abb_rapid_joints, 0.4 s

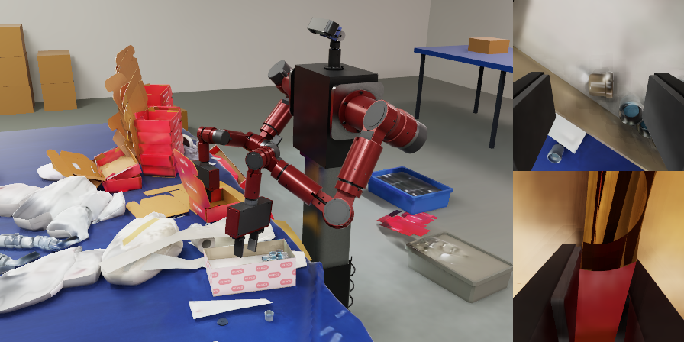R joints 135 -103 59 64 14 -108 19, 412 -273 27, 0 0 -100, -29 96 0, 12. L joints -121 -79 130 -103 -25 113 15, 456 357 124, 12 0 -99, -87 -48 -10, 50. Camera 903 1675 877, -32 -88 -34, -94 34 0
T_ROB_R: MoveAbsJ [135.4,-103.0,58.6,64.0,14.4,-108.4,18.8], vmax, fine, tool0;
T_ROB_R: g_MoveTo 11.9;
T_ROB_L: MoveAbsJ [-120.6,-79.2,130.3,-102.9,-25.2,113.1,14.9], vmax, fine, tool0;
T_ROB_L: g_MoveTo 49.9;

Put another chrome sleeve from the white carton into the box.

T_ROB_R: g_MoveTo 10.3;
T_ROB_L: MoveAbsJ [-117.5,-78.2,130.8,-100.9,-23.3,108.4,16.3], vmax, fine, tool0;
T_ROB_L: g_MoveTo 31.3;
